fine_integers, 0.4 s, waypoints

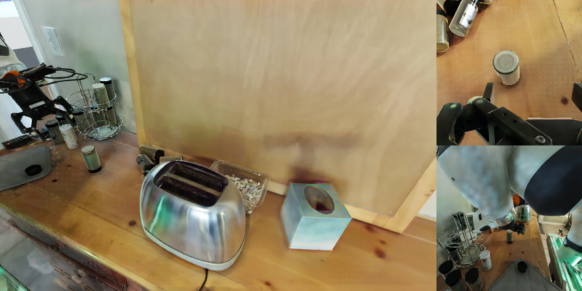R 383 130 145, 1 -60 -80, -99 10 -10, 87. Camera 84 -565 526, 75 35 -57, 45 -89 5
38286,13034,14535,17391,-19910,6833,8700

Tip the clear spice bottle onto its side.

39487,12115,11430,20520,-14847,8753,8700
